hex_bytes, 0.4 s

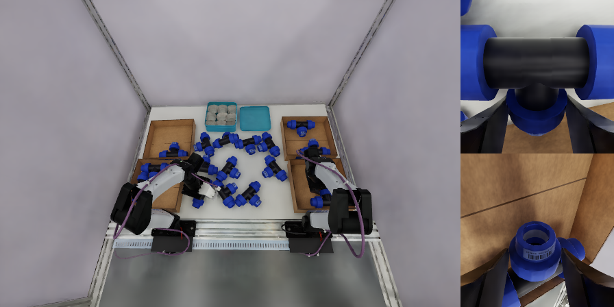R 396 927 321, 52 86 3, 86 -52 3, 55. L -221 951 342, 16 98 -7, -40 0 -92, 55. Camera 981, -4 87 49, 100 5 0

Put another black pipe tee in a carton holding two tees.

7D18087B67FF7CC7E63027F684270D7E98077FBD59
